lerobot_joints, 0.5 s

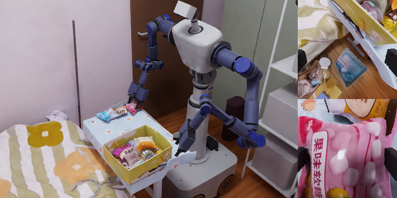R joints -88 73 67 -136 -1 87 21, 338 -243 43, 50 7 -86, 14 -99 0, 75. L joints 34 57 -64 -110 -53 100 -1, 471 413 213, 32 -27 -91, -64 -76 0, 82. Camera 1245 1294 1315, -46 -68 -56, -83 56 0
{"right_j1.pos": -88.1, "right_j2.pos": 72.7, "right_j3.pos": 67.1, "right_j4.pos": -136.3, "right_j5.pos": -1.2, "right_j6.pos": 86.5, "right_j7.pos": 20.9, "right_grip.pos": 92, "left_j1.pos": 34.3, "left_j2.pos": 57.0, "left_j3.pos": -63.9, "left_j4.pos": -110.2, "left_j5.pos": -52.8, "left_j6.pos": 100.3, "left_j7.pos": -0.6, "left_grip.pos": 100}

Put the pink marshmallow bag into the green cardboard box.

{"right_j1.pos": -88.3, "right_j2.pos": 72.6, "right_j3.pos": 67.0, "right_j4.pos": -135.8, "right_j5.pos": -1.3, "right_j6.pos": 86.1, "right_j7.pos": 20.9, "right_grip.pos": 63, "left_j1.pos": 34.0, "left_j2.pos": 57.3, "left_j3.pos": -63.6, "left_j4.pos": -110.1, "left_j5.pos": -52.7, "left_j6.pos": 100.5, "left_j7.pos": -0.8, "left_grip.pos": 100}
